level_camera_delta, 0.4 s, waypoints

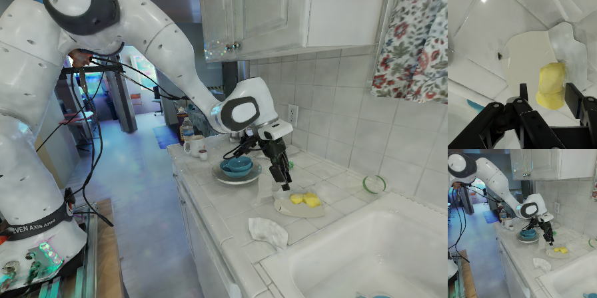R 180 359 536, 32 93 -18, 42 3 91, 46. Camera 439, -3 39 92, 100 7 0

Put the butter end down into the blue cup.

R529549507502514498500
